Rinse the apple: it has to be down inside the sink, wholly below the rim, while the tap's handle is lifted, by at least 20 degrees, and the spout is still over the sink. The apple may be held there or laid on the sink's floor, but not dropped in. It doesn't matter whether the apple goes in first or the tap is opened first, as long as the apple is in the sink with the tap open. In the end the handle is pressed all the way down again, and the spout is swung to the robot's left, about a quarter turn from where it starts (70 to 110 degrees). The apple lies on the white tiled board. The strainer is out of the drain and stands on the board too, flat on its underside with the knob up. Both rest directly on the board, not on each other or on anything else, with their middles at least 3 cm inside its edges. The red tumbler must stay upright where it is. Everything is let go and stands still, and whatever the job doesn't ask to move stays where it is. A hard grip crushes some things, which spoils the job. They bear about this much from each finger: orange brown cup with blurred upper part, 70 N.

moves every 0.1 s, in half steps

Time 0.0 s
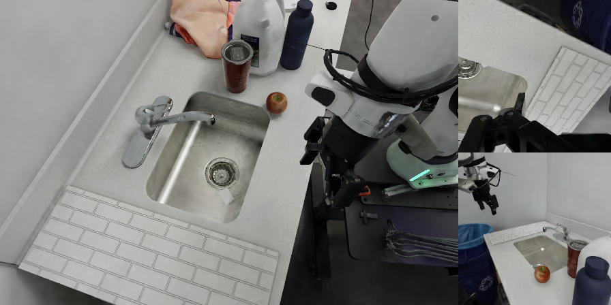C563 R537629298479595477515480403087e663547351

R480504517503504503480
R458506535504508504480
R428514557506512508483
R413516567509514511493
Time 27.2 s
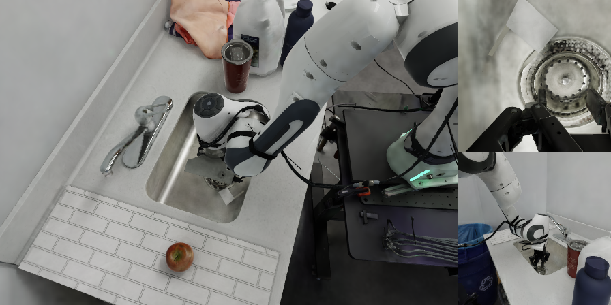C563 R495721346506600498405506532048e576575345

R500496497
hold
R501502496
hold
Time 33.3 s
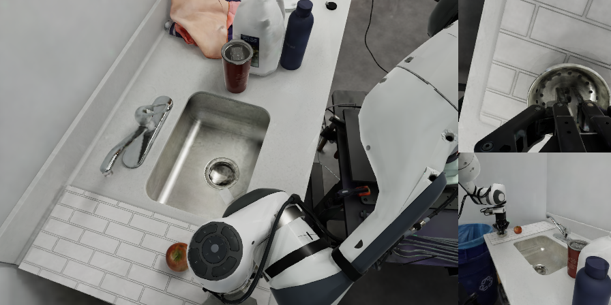C563 R503681264507600499400507498011e590566323

R500500500500498500519
R500498500500498500519
R500466500500500500519
R500434500501500499510
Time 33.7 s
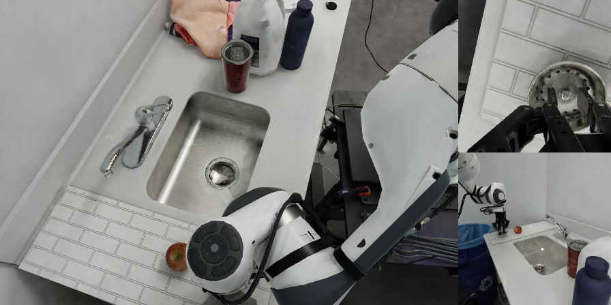C563 R503677264507600500400507497029e592565323

R501396501
R503386500
R503408500
R503434500
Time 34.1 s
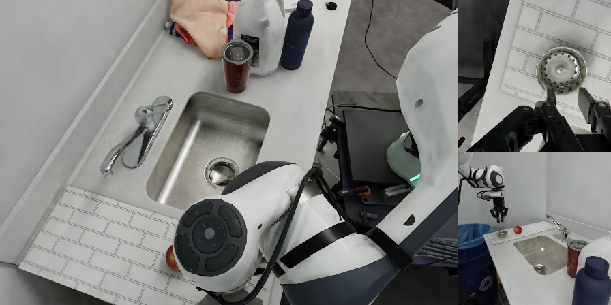C563 R503656264507600500400507497030e597560326

R499476499
R499496499
R501506499
hold
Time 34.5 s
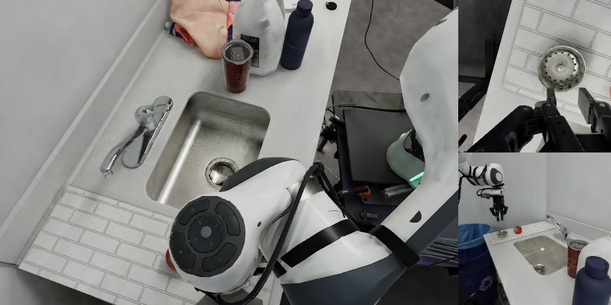C563 R503654264508600500400508497030e597560326

hold
hold
hold
R490496526499500501470
R478490552500500503470
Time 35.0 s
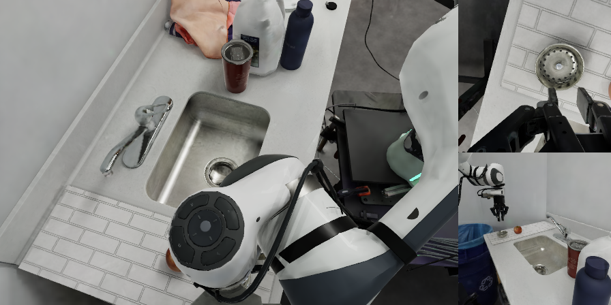C563 R501654267507600500400507497022e597560327

R463484590500500503473
R458482604500500503482
R453482616500500503492
R453480616
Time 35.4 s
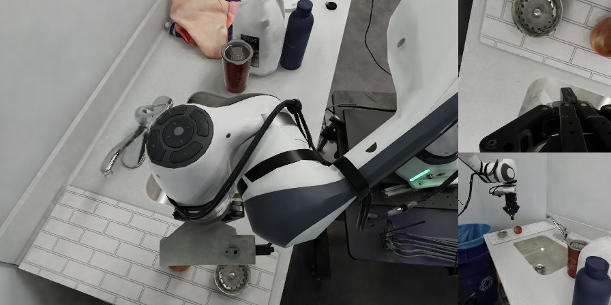C563 R493650287505600500400505498000e598557333

R453480613500498503500
R453480613500498503500
R453478613500500503500
R452480615500500503500
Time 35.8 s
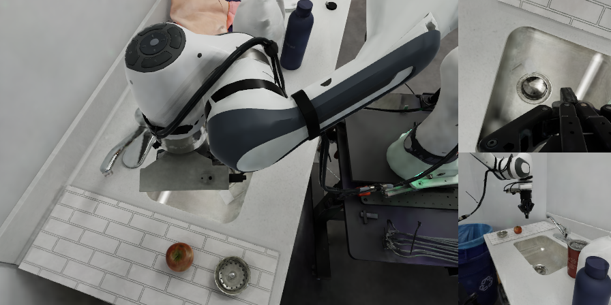C563 R481645315501600501400501498000e595557339

R450480613
R449482612500500503500
R449480612
R450480613500498503500
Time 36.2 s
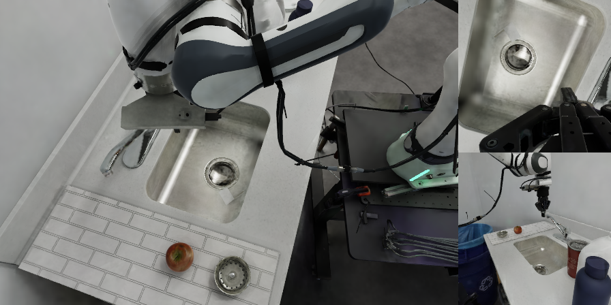C563 R471641340499600501400499498000e590561345

R453486608500498503500
R454492601
R470522564
R482548535
